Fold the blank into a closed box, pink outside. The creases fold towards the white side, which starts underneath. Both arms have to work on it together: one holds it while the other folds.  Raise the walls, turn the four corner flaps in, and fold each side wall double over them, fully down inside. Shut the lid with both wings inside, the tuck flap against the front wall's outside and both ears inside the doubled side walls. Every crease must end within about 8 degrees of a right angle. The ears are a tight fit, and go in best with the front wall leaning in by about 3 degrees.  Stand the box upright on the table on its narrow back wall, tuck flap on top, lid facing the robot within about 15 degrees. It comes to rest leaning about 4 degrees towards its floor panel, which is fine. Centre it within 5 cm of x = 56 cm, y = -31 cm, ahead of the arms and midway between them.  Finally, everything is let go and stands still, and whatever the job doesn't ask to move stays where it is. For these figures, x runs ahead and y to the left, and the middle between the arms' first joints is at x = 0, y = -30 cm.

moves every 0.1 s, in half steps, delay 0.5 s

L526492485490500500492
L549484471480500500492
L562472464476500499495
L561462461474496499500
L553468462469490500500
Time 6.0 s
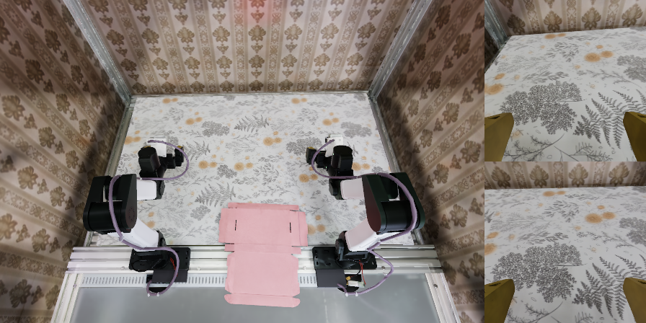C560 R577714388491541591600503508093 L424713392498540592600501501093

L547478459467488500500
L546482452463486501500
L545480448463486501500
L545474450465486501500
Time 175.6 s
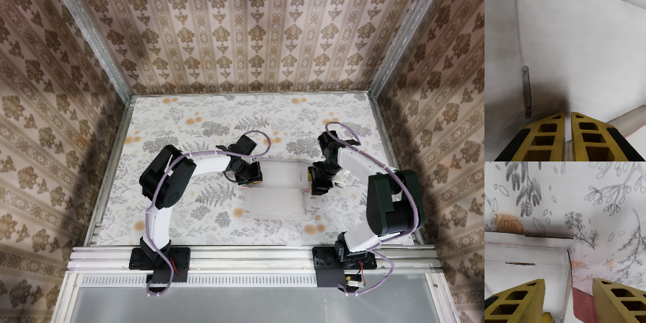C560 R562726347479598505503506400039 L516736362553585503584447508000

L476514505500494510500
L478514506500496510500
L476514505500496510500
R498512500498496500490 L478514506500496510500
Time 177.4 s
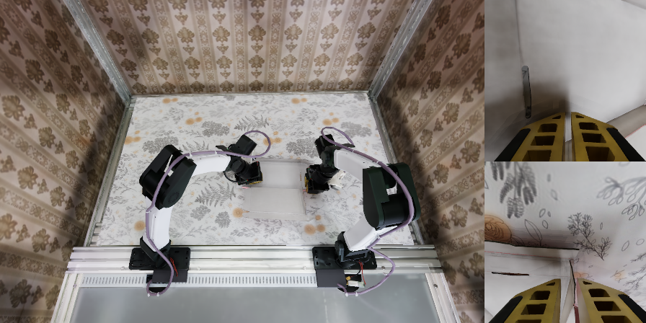C560 R560732347476597502506504400001 L516736362553585503584447508000

R497512495 L478514506500496510500
R497512495 L478514506500496510500
R497512495 L476514505500496510500
R497512495 L478514506500496510500
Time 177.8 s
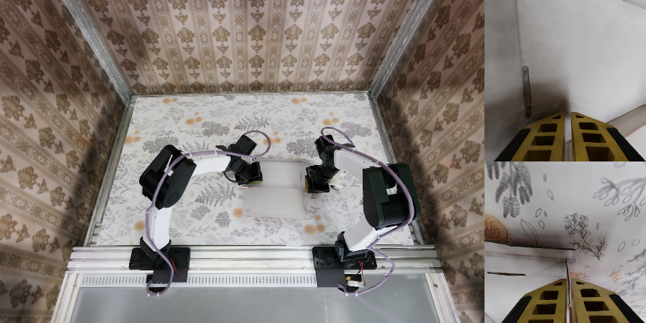C560 R560732347476597503507504400001 L516736362553585503584447508000

R497512495 L478514506500496510500
R496512497494486499500 L478514506500496510500
R496512497494476499500 L478514506500496510500
R496512499496466499500 L478514506500496510500
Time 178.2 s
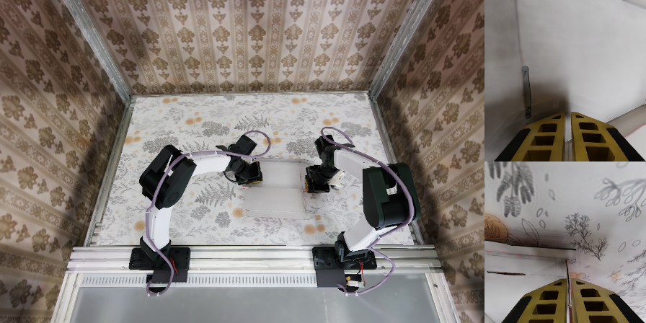C560 R560732347476597503508505400001 L516736362553585503584447508000

R496512499496462499500 L478514506500496510500
R494512499496460499500 L476514505500496510500
R494512499496458499500 L476514505500494510500
R494512499496456499500 L478514506500496510500
R494512499498456502500 L478514506500496510500
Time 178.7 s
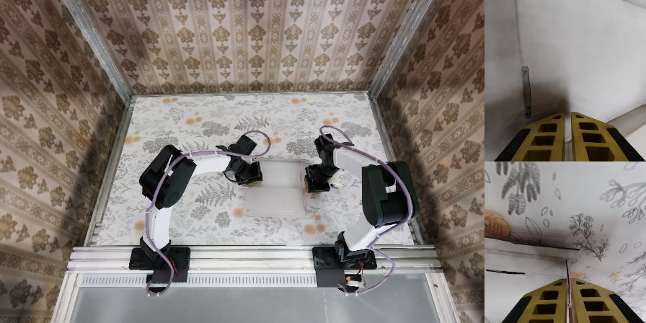C560 R560732348476597500516504401001 L516736362553585503584447508000

R494514499498456502500 L476514505500496510500
R494514499498456502500 L478514506500496510500
R494514499496456499500 L478514506500496510500
R494514499496456499500 L478514506500496510500
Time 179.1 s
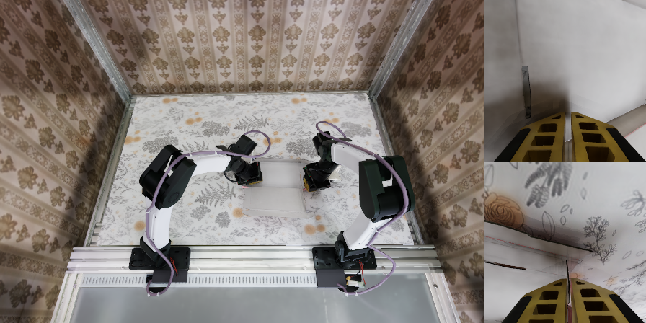C560 R560732349477597496534504406001 L516736362553585503584447508000

R494514499496456499500 L478514506500496510500
R492514498496456499500 L478514506500496510500
R492514498498456502500 L478514506500496510500
R494514499498456502500 L476514505500496510500
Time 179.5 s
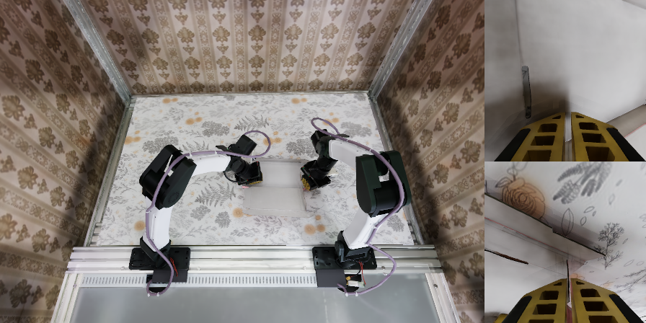C560 R559732351477597492552505414001 L516736362553585503584447508000

R492514498498456502500 L476514505500496510500
R492514498496456499500 L478514506500496510500
R492514498496452499500 L478514506500496510500
R492514498496448499500 L478514506500496510500
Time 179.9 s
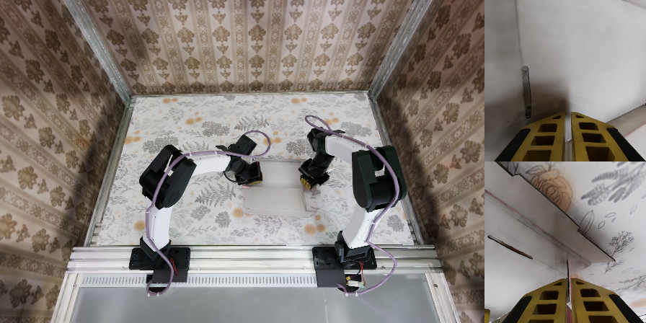C560 R559732352479597487569505428001 L516736362553585503584447508000

R492514498496444501500 L478514506500496510500
R491514496496442501500 L478514506500496510500
R491514496496442501500 L478514506500496510500
R491514496496442501500 L478514506500496510500
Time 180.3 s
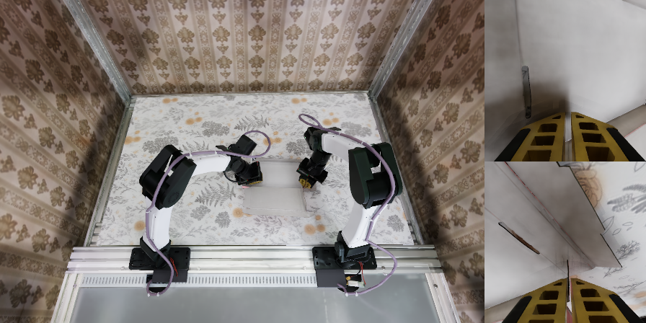C560 R558732353482597484581506442001 L516736362553585503584447508000

R491514494496442501500 L478514506500496510500
R491514494496440501500 L476514505500496510500
R493514494494456501500 L478514506500496510500
R497514493494472501500 L478514506500496510500
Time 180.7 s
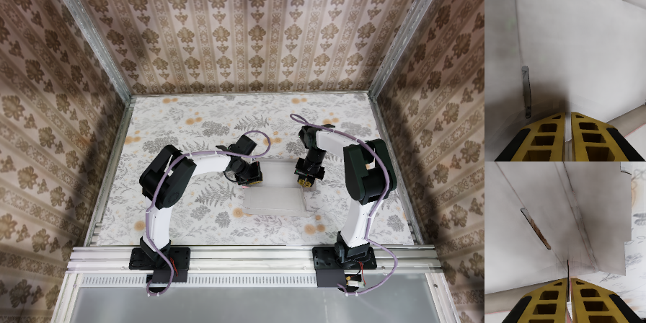C560 R556732354486597480594506465001 L516736362553585503584447508000

R499514494494486501500 L478514506500496510500
R499514494494492501500 L476514505500496510500
R499514494494496499500 L476514505500496510500
R499514494494496499500 L478514506500496510500
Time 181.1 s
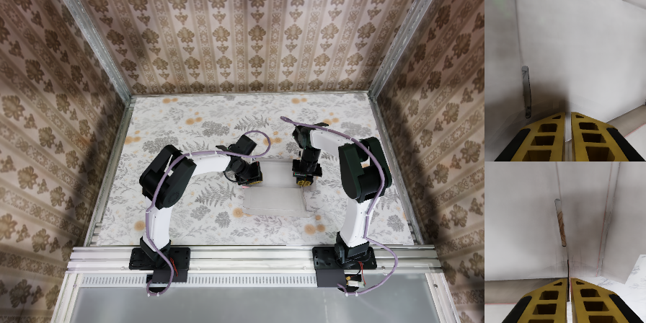C560 R555732355492597478600506493001 L516736362553585503584447508000

R499514494494498499500 L478514506500496510500
R499514494494498499500 L478514506500496510500
R499514494494498499500 L478514506500496510500
R499514494494498499500 L478514506500496510500
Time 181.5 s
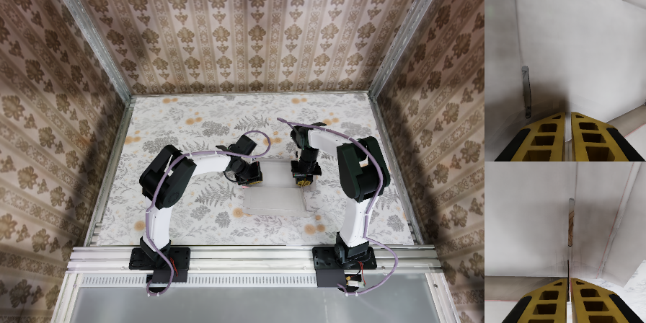C560 R554732355493597477600507496001 L516736362553585503584447508000

R499514494494498499500 L478514506500496510500
R499514494494498499500 L478514506500496510500
R499514494494498499500 L478514506500496510500
R499512494494498499522 L478514506500496510500
R499510494494498499522 L478514506500496510500
R500506492494498499515 L476514505500494510500
R502492492 L476514505500494510500
R504468499 L476514505500496510500
R504452503 L476514505500496510500
R503434507 L478514506500496510500
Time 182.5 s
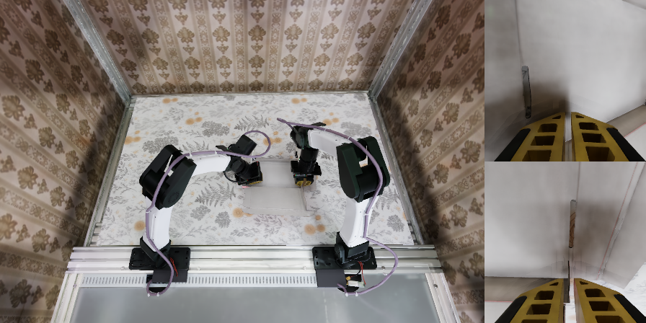C560 R554733355493597476600507497021 L516736362553585503584447508000

R505422507 L478514506500496510500
R511434508498486500508 L478514506500496510500
R515448507500472502508 L476514505500496510500
R518458510504458503505 L478514506500496510500
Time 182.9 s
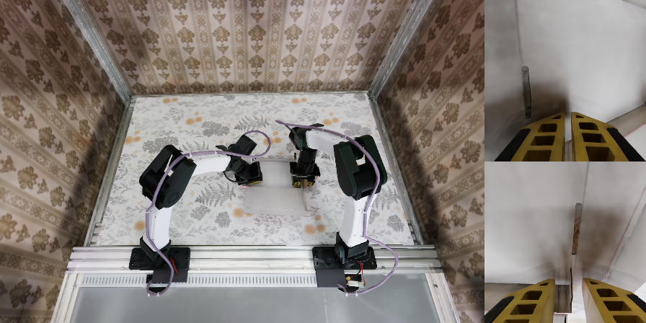C560 R554733355493597476600507498021 L516736362553585503584447508000

R522466515506452501500 L478514506500496510500
R524468521508448502500 L478514506500496510500
R525468526508446500500 L476514505500496510500
R527470528510446500500 L478514506500496510500
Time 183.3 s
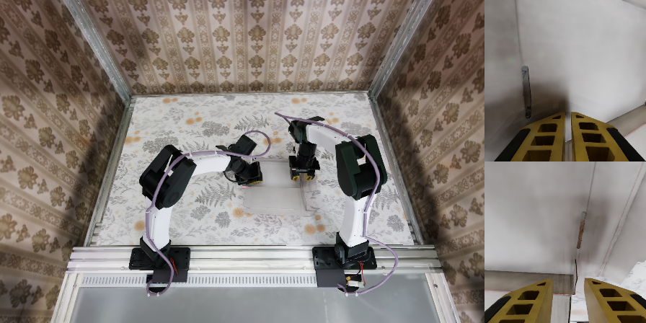C560 R552727359492597477600509503029 L516736362553585503584447508000

R527474530510446500500 L478514506500496510500
R529476530510446500500 L478514506500496510500
R527476536512446500500 L478514506500496510500
R528482542514446501500 L478514506500496510500
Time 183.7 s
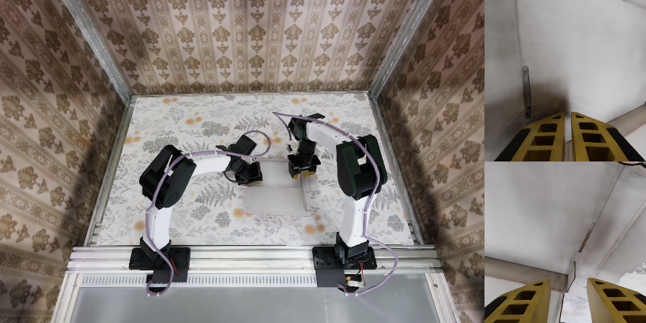C560 R552726362493598480595513528029 L516736362553585503584447508000

R527486546516448501500 L478514506500496510500
R527490550516448501500 L478514506500496510500
R526492552516448503500 L478514506500496510500
R524494554516446503500 L478514506500496510500
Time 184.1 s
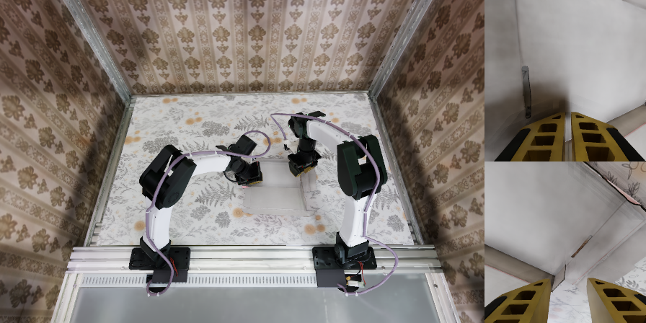C560 R552725365495598481584514553029 L516736362553585503584447508000

R523494556516446503500 L476514505500494510500
R522492553516450501500 L476514505500494510500
R520490551516456501500 L476514505500496510500
R519488545514462501500 L476514505500496510500
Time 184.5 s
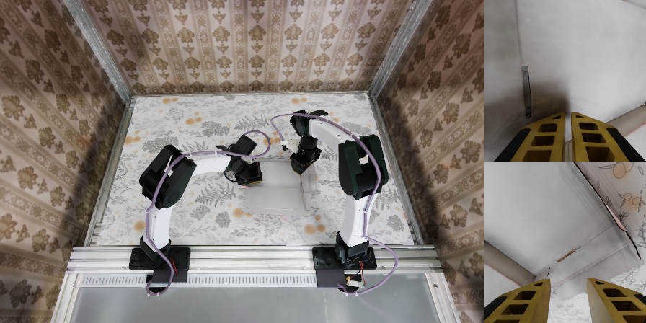C560 R554725369496599485567514573029 L516736362553585503584447508000

R517486536512474500500 L478514506500496510500
R517486536512478500500 L478514506500496510500
R517486536510478500500 L478514506500496510500
R519488537510476500500 L476514505500496510500
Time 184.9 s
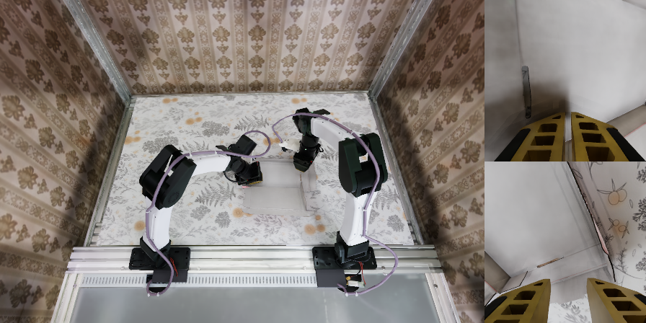C560 R555727374496599489545512588029 L516736362553585503584447508000

R517488536510478500500 L478514506500496510500
R516486530510484500500 L478514506500496510500
R513482525508492500500 L478514506500496510500
R512482521508498500500 L478514506500496510500
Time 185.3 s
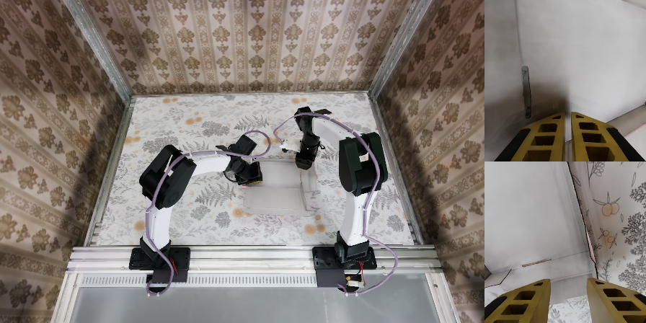C560 R555727376495599491532510594029 L516736362553585503584447508000

R512482519506500499500 L478514506500496510500
R512482519506502499500 L478514506500496510500
R513482517506504499500 L476514505500496510500
R511484515504504499500 L476514505500496510500
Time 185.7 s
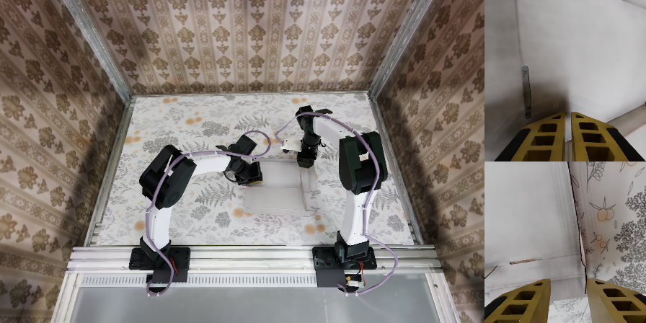C560 R555728378495600492522508597029 L516736362553585503584447508000

R509488508 L478514506500496510500
R505492503 L479514504500496510500
R505496497 L479514504500496510500
R503498495 L476514505500496510500
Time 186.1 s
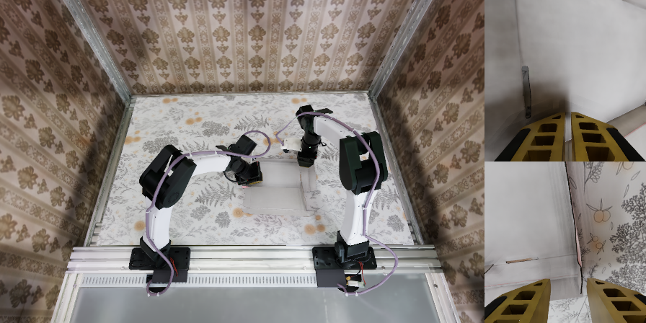C560 R556727380495600494522507597029 L516736362553585503584447508000

R503498495 L476514505500494510500
R503498495 L476514505500494510500
R501498494 L478514506500496510500
R501498496 L476514505500494510500
